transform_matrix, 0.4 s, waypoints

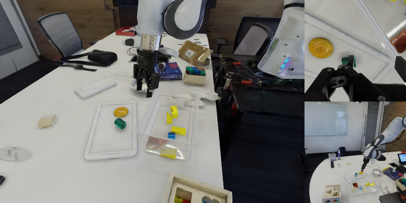R 558 285 166, 7 19 -98, -74 66 8, 68. Camera 415 783 510, 17 -78 -60, -98 -21 0
matrix: -0.666 -0.743 0.065 0.558 -0.722 0.665 0.194 0.285 -0.187 0.082 -0.979 0.166; gripper: 0.068

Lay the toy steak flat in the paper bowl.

matrix: -0.855 -0.506 0.117 0.456 -0.499 0.863 0.080 0.362 -0.142 0.010 -0.990 0.139; gripper: 0.059
